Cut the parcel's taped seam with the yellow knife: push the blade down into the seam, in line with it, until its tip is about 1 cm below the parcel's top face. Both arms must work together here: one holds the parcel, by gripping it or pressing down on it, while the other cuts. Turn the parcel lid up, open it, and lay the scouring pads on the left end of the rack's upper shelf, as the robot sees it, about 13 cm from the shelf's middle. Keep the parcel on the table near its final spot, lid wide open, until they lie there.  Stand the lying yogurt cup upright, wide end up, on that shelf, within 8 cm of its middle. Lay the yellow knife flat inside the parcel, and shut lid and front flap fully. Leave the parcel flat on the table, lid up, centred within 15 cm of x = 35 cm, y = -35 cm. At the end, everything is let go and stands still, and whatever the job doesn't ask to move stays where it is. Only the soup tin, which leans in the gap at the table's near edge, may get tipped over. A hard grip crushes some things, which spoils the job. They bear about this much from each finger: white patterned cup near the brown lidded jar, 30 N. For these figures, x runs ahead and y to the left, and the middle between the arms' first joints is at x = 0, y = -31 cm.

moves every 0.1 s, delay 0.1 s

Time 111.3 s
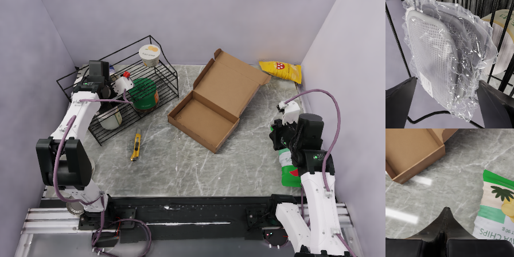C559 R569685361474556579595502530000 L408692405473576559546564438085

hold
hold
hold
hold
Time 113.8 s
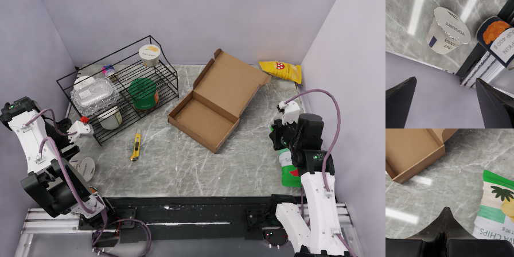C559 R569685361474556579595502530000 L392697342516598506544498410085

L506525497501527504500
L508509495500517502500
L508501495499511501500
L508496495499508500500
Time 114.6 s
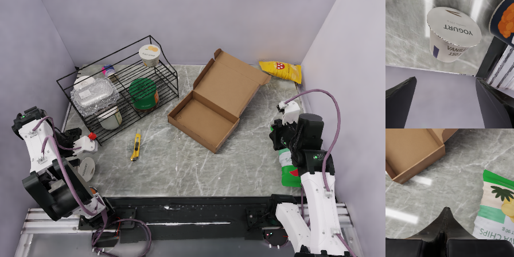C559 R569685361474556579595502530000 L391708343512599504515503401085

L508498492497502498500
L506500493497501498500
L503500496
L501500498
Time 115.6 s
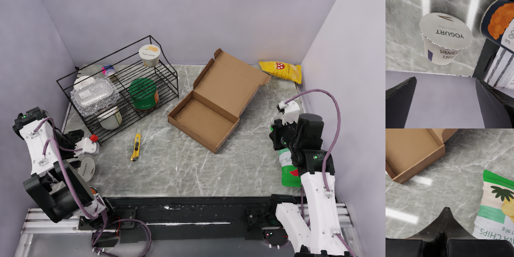C559 R569685361474556579595502530000 L393707341513599501512500401085

L483522517504512528500
L480527520505514534500
L484530517506509524500
L487531513506503512500
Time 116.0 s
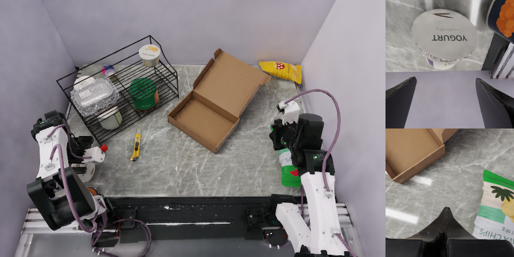C559 R569685361474556579595502530000 L393716341494600499496499400085

L487529512506498505500
L488529511506497502500
L489529509504497502500
L491527507502498501500
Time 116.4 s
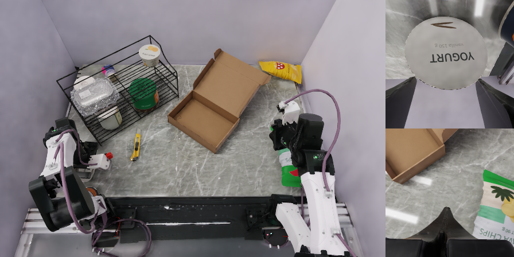C559 R569685361474556579595502530000 L392725342489599501494500400085

L494520508501499501500
L495514509500499500500
L495509509501499501494
L496506508501499501494
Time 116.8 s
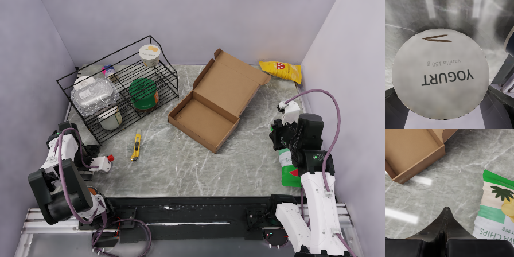C559 R569685361474556579595502530000 L391731342490599498495498400085

L496503507502499501487
L496503506502498501487
L496502505502498501487
L496502506502498501487
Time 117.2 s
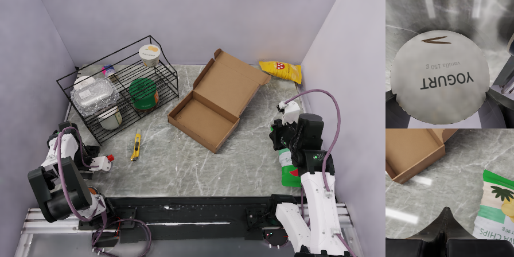C559 R569685361474556579595502530000 L391731342490599498495498400078

L497502505501498501494
L497502505502499501494
L497502505502499501494
L496502504502498501504
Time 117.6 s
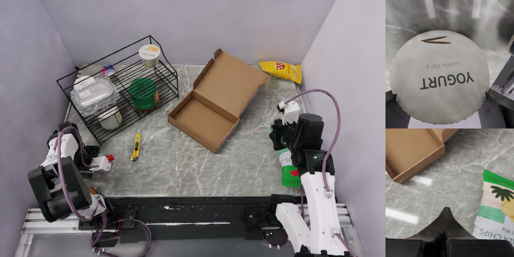C559 R569685361474556579595502530000 L391732342490599498495498400078

L500496500500499500500
L503490495498499499500
L506478491497499499500
L508466488496498499500
L508455489
L507448493500499500500
L504455497502499501500
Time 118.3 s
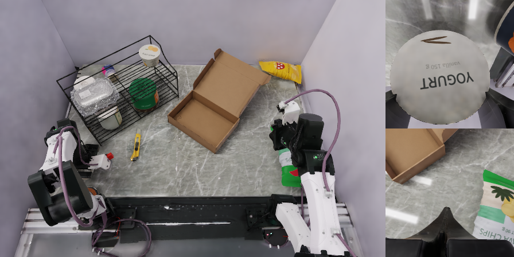C559 R569685361474556579595502530000 L392725341490599496496496400078

L502463500504499502500
L502475500
L502483499
L501487499
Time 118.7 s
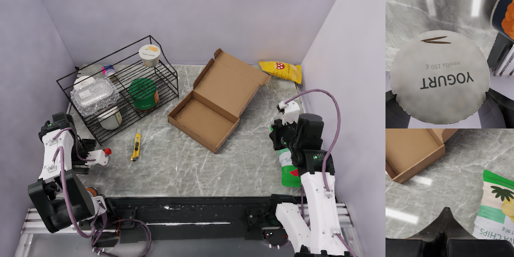C559 R569685361474556579595502530000 L393717341489599499496498400078

L501488500
L500488501
L500488501
L500489501
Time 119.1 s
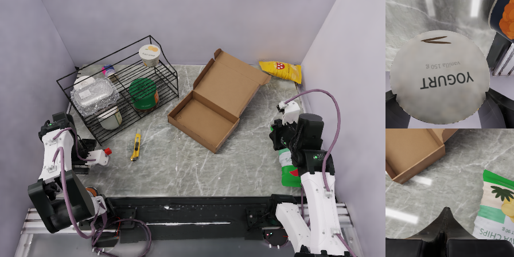C559 R569685361474556579595502530000 L393716341489599499496498400078

L500493500
L501497499
hold
hold
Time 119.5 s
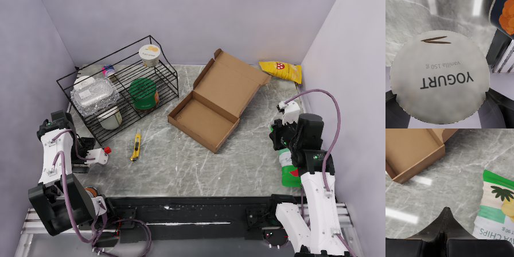C559 R569685361474556579595502530000 L393713341488599500497500400078

hold
hold
L502487494501491503500
L504474487502482506500
L507452490510470510500
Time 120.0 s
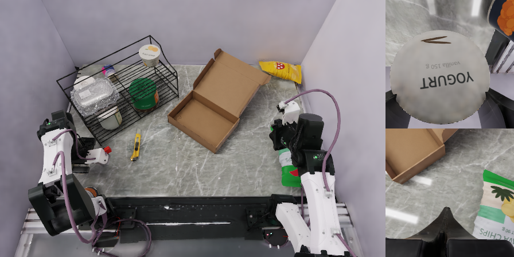C559 R569685361474556579595502530000 L393712341488599500499500400078

L508437494516461514500
L510438512523458511500
L509445527528457508500
L508455536529457506500
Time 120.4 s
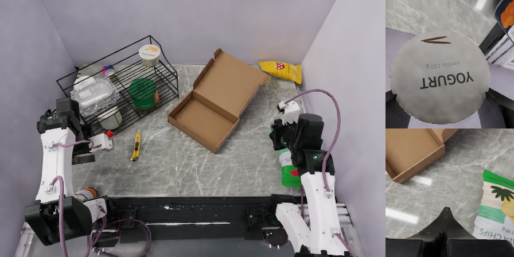C559 R569685361474556579595502530000 L397693344475596513526520405077

L507458542530457506500
L509461547531458506500
L510461550534458506500
L512467553536461499500
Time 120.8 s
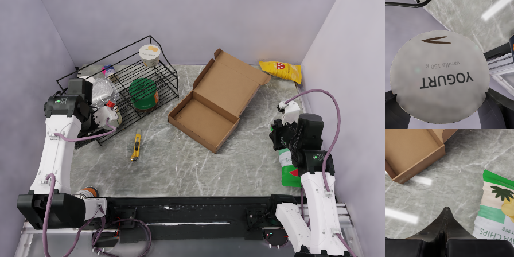C559 R569685361474556579595502530000 L402680357462589526553544427077

L514471555539464493500
L515475554542466489500
L517475554543468489500
L520477556544469488500
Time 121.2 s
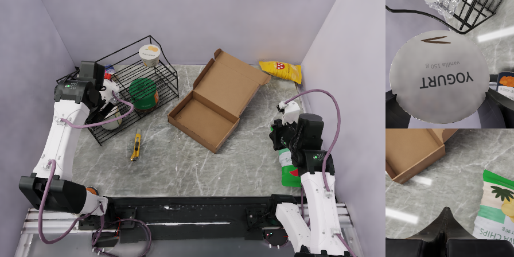C559 R569685361474556579595502530000 L407672370456580540572558463077

L520477558545468488500
L520480560546468488500
L520480562546468487500
L524483570547471483500
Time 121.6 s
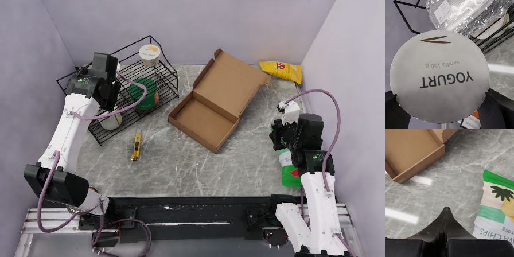C559 R569685361474556579595502530000 L414668384451569554582557503077

L527483578547474479500
L530485586548476476500
L532486590549478474500
L529490588549479474500
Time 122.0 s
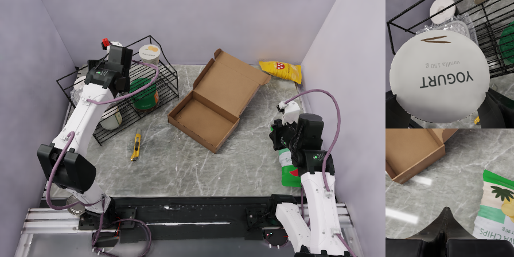C559 R569685361474556579595502530000 L423668403448557564586535538077

L526494584549479475500
L519503574538484481500
L514511567528489487500
L507519559522493491500
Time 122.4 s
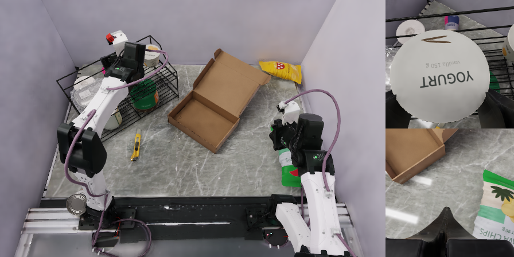C559 R569685361474556579595502530000 L430672422448546572583507556077

L502523554521494492500
L497525541517495495500
L493529529512496497500
L489534518507496499500
